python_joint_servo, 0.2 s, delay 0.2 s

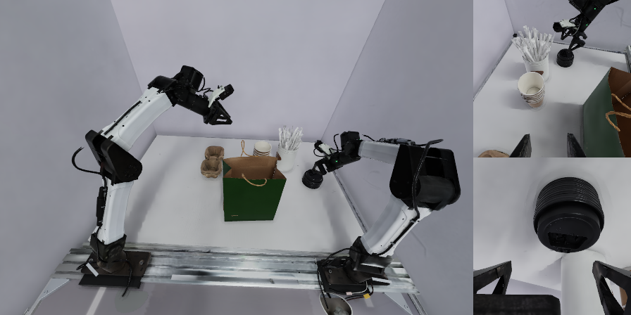R joints -7 101 70 -31 -15 -34, 423 -405 110, 46 21 -86, -50 86 -6, 87. L joints -29 122 142 -62 40 28, 401 49 364, 18 -83 -52, -97 -22 2, 31. Camera -177 12 696, 74 0 -67, 3 -100 3
right.servo_j([-0.126, 1.771, 1.221, -0.548, -0.269, -0.588])
right.gripper.move(0.087)
left.servo_j([-0.513, 2.134, 2.483, -1.089, 0.694, 0.497])
left.gripper.move(0.031)

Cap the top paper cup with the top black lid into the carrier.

right.servo_j([-0.110, 1.785, 1.167, -0.517, -0.313, -0.582])
right.gripper.move(0.088)
left.servo_j([-0.514, 2.131, 2.489, -1.086, 0.691, 0.494])
left.gripper.move(0.030)
